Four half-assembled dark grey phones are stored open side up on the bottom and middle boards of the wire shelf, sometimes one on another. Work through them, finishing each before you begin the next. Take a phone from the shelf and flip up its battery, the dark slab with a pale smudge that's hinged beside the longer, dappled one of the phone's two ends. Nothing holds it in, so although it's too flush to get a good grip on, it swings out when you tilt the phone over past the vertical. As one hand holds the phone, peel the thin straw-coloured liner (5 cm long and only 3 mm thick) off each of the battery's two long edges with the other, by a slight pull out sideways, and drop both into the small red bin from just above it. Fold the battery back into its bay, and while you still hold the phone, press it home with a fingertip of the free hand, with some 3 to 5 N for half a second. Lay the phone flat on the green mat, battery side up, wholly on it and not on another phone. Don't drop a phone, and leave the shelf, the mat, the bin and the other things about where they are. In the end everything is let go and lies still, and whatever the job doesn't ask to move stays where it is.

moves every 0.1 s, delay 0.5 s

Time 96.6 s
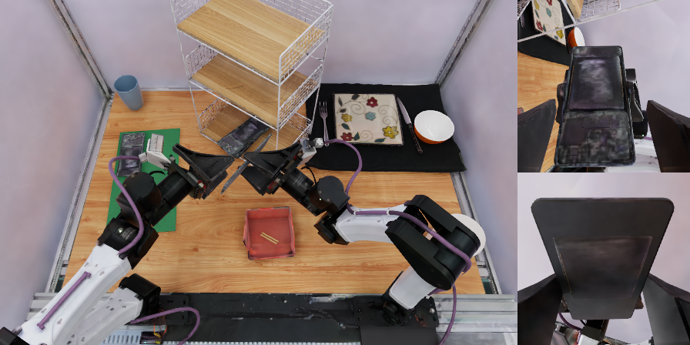C560 R486671360423472557476596515075 L476667356561503579527405483087

R502488498547519468490 L499507500
R503483498555522464490 L499506500
R502483498560525461490 L500506500
R501486499561526459490 L500507500
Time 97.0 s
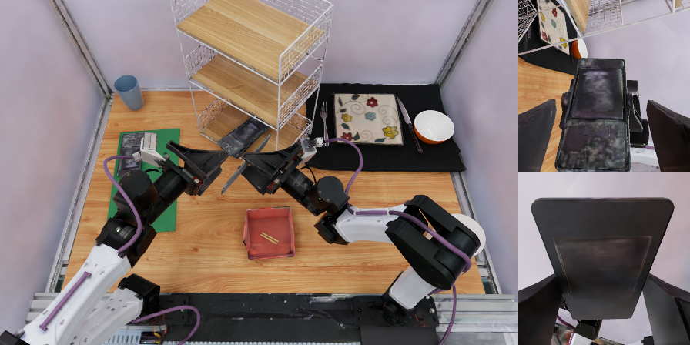C560 R486672360423473557482596521075 L473667358558503581528405484087

R502487501562528458490 L501506499
R504486503563529458490 L501506499
R505484505564529458490 L500506500
R506483505564529458490 L500506500
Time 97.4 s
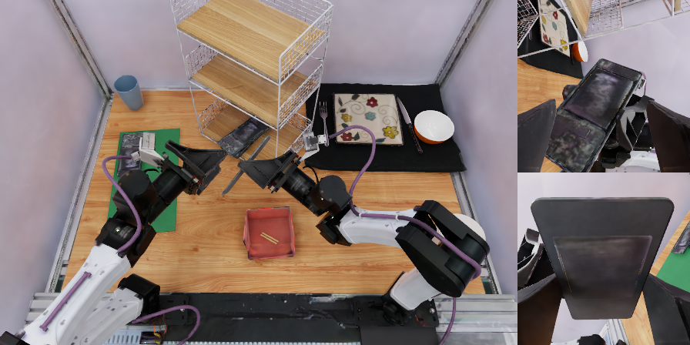C560 R486672359422472556513580558075 L473667358557503582528405484087

R506482505564529459490 L500505500
R506481504565529459490 L500504500
R505482504565529459490 L500503500
R505485504565529459490
